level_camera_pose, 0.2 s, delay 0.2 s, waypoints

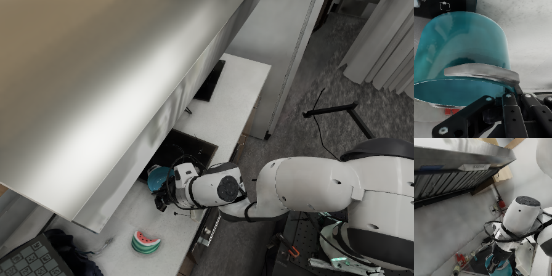R -187 774 283, -71 67 21, -30 -3 -95, 5. Camera 1065, 0 83 56, 100 0 0
R453694321429567521470497405005

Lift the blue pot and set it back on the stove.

R454699320429567520473500404000
